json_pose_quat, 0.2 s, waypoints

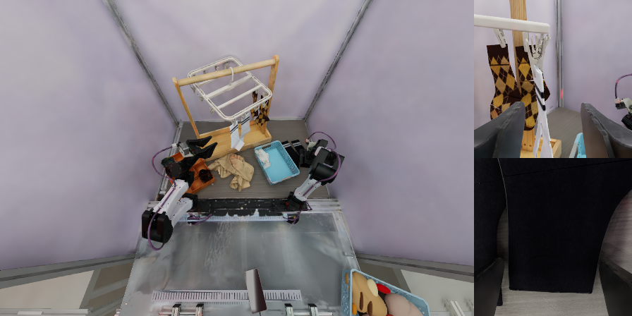R 302 -471 17, 39 -3 -92, -8 -100 0, 74. L 237 144 393, 50 -67 54, -80 -60 0, 42. Camera -188 4 950, 50 2 -86, -1 -100 -3
{"right": {"position": [0.302, -0.471, 0.017], "rotation": [0.009, 0.979, -0.038, 0.200], "gripper": 0.074}, "left": {"position": [0.237, 0.144, 0.393], "rotation": [0.392, 0.428, -0.215, 0.786], "gripper": 0.042}}

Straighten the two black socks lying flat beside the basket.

{"right": {"position": [0.303, -0.463, 0.019], "rotation": [0.005, 0.979, -0.040, 0.198], "gripper": 0.075}, "left": {"position": [0.237, 0.143, 0.393]}}
